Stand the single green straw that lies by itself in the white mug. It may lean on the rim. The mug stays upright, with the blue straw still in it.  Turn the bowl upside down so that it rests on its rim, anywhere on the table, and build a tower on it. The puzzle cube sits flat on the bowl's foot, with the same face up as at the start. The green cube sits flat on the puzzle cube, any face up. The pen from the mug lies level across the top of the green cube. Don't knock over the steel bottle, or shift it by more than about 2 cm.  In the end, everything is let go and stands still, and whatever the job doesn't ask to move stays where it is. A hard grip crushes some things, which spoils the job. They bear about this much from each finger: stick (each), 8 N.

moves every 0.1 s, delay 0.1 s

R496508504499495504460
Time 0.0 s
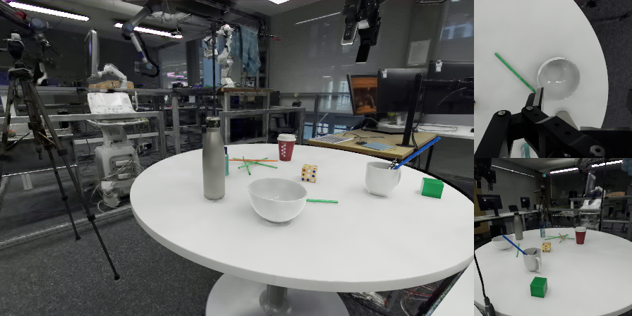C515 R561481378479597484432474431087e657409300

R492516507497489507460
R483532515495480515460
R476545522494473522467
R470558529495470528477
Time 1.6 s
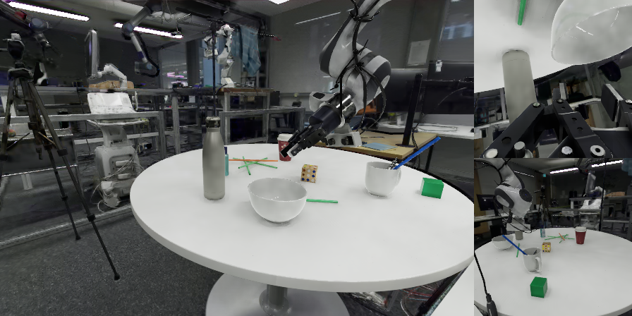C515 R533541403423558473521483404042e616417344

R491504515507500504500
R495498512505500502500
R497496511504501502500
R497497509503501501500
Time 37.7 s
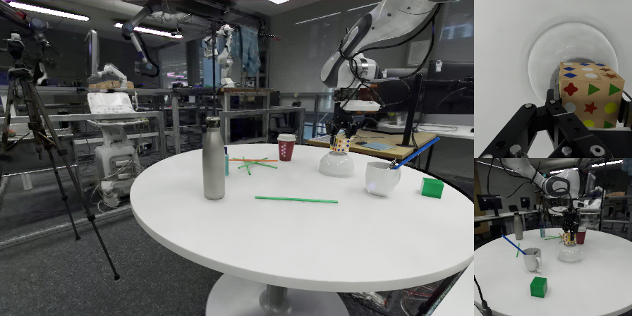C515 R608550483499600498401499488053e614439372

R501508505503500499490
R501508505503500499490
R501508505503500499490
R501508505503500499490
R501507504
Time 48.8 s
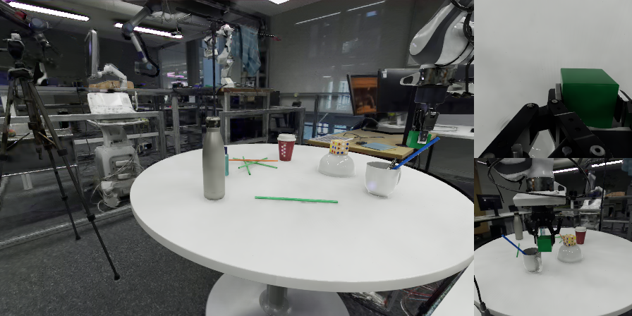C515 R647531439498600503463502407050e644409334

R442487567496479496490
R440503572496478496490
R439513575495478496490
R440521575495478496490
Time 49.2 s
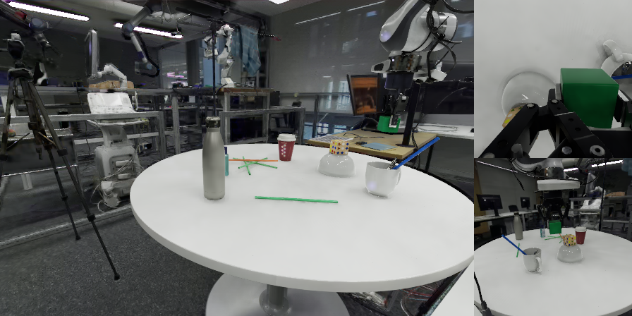C515 R632525454498600504481504402050e637412342

R441526574495479496490
R449527566496481497490
R455527559496484498490
R467523546496488499490
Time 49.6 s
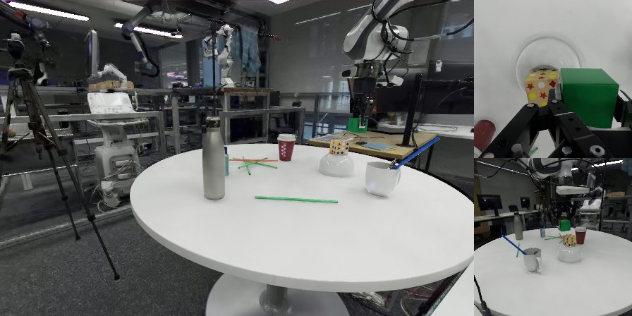C515 R614530473500600504504504400050e625422358

R476519535496491499490
R485514523496494500490
R489511514496497500490
R492509507496498501490
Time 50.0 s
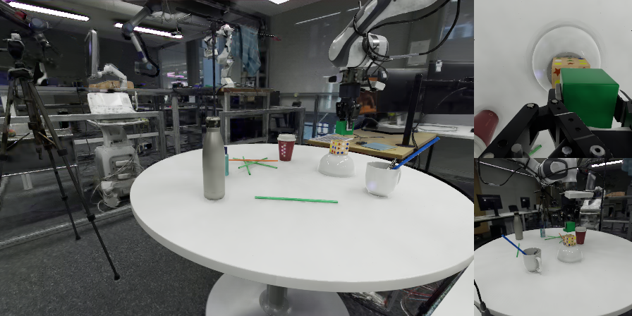C515 R609532481501600503511503401050e621429366

R493508504496499501490
R492509502496499501490
R492509502496500501490
R493509503497500501490
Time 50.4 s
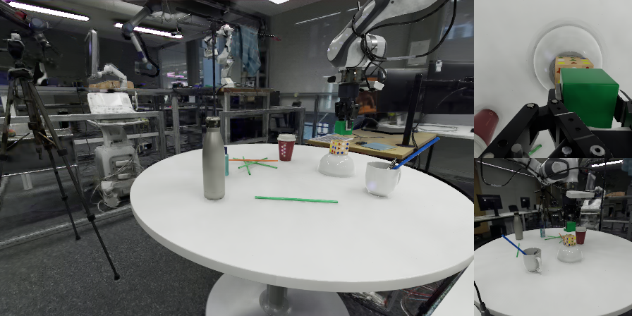C515 R609533481501600502511502401050e621430367

R496507503
R498503503
R500500501
R500497500
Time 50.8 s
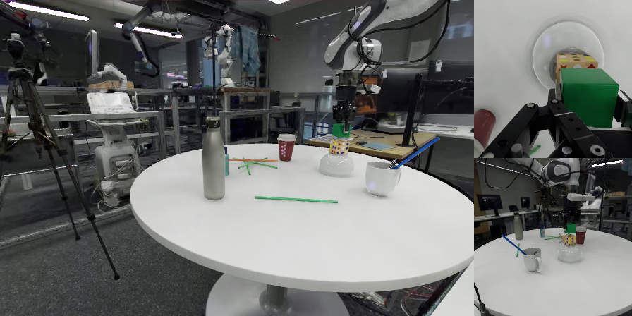C515 R607535482501600500511500401050e620432369

R500497499
R500498498
R500499497
R500499497
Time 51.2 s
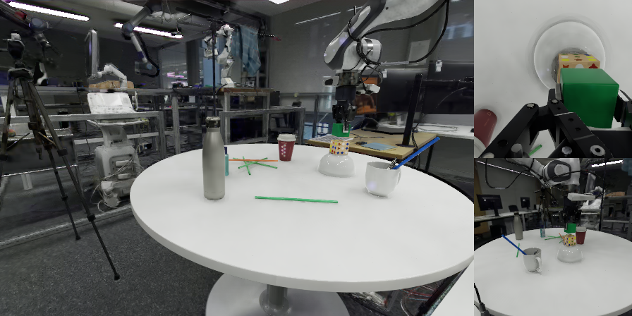C515 R607535483501600500511500401050e620433370

R500499497
R500499497
R500499497
R500499497
R500504497
R501508496
R501511496
R500513498
R500512501
R500512503
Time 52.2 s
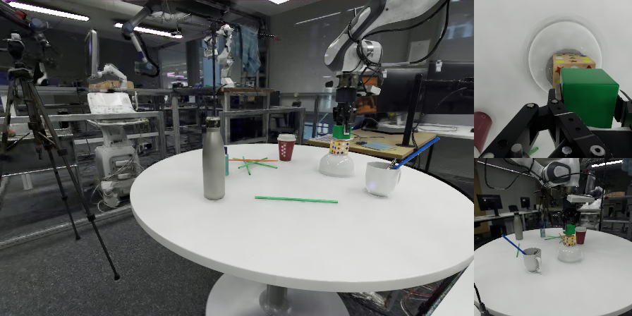C515 R607537481500600498511498401050e620433370

R500510505
R500508506
R500507507
R500506508
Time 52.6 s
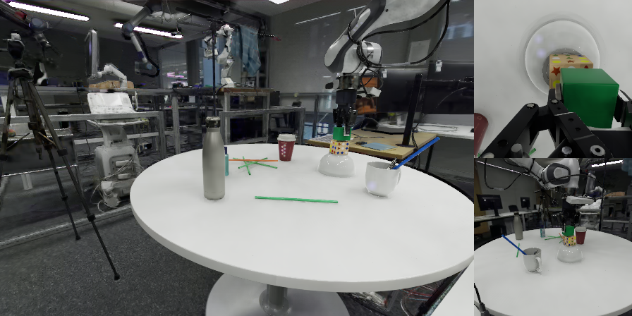C515 R607538480500600497511497401050e620433370

R500506508
R500506508
R501506506
R501505504
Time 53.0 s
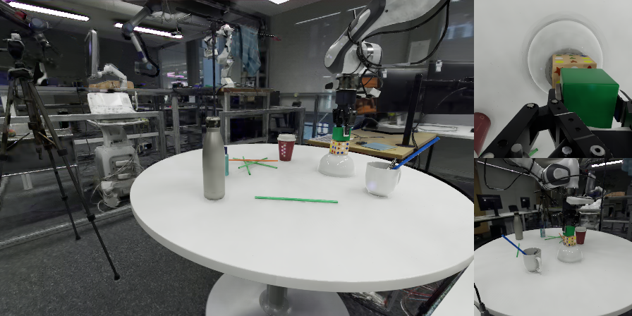C515 R607539481500600499511499401050e620433370

R501503503
hold
hold
hold
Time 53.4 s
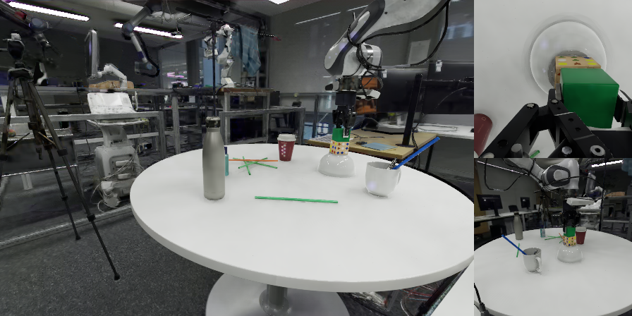C515 R608540482500600500511500401050e620433370

R500500501500500500537
R500500501500500500537
R500500501500500500537
R499500500500500500530
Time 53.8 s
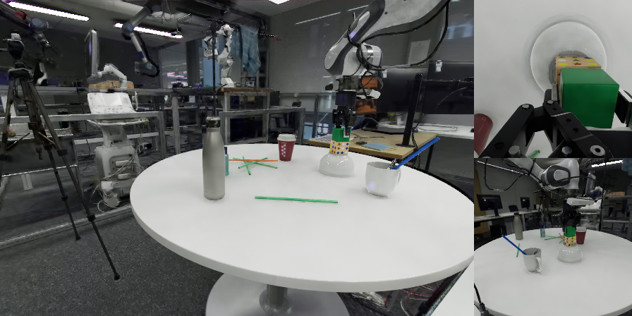C515 R608540482500600500511500401062e620433370

R499500500500500500520
R499500500500500500511
hold
hold
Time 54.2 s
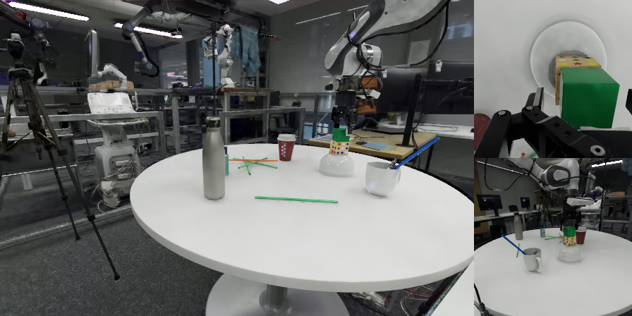C515 R607540482500600500511500401087e620433370

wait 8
R500488500
R500476500
R500462500499503500500
R501452497498506499500
R504458493497520499500
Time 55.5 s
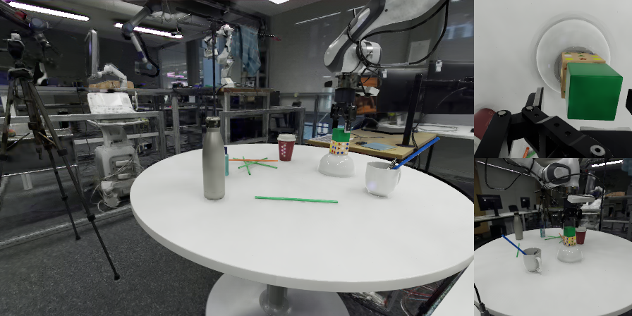C515 R606534484499600502511502401087e620433369

R505469490497533499500
R510483478496549499460
R513492467495559500460
R517496452495566500460
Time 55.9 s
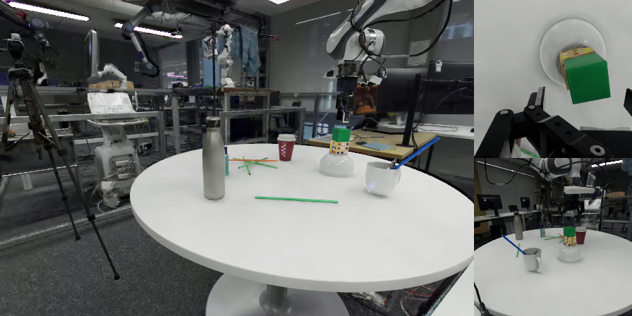C515 R608527484499600502479501402079e621430367

R520496440495568501460
R523495431497569501460
R524494425498568501470
R525495420498568501479
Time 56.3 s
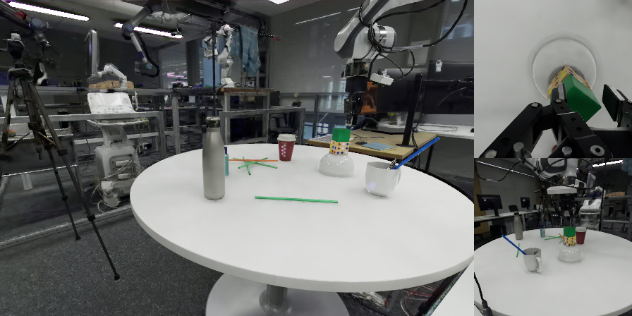C515 R615527472499600499417499444034e623423358

R526496417498567500489
R526497416498566500500
R525498415499566500500
R523500417499566500500
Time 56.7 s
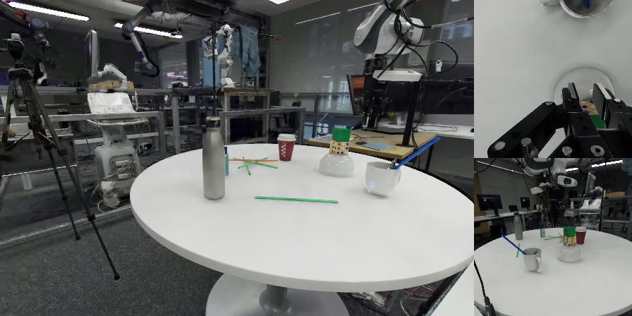C515 R624526454500600498400500508023e631414344

R521502422500565501500
R513502438500548501500
R510510446501549501500
R509518453501553500500
